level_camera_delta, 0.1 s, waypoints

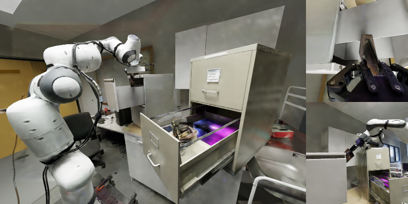R -188 -23 912, -25 64 72, -95 0 -33, 21. Camera 639, -1 24 97, 100 5 0

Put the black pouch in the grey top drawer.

R468475534501492499480
